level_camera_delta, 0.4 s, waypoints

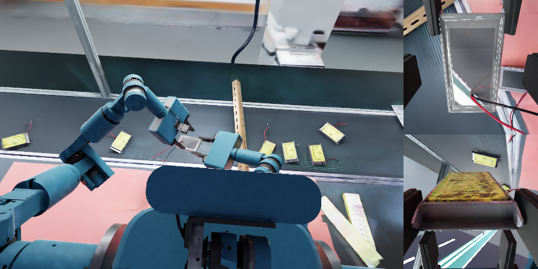R 2 749 564, -78 38 50, -42 27 -87, 58. L -47 714 578, 48 88 5, -42 28 -86, 72. Camera 953, 1 77 64, 100 -2 0

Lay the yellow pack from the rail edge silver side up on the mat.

R498499499501499500489 L512538506500500500501
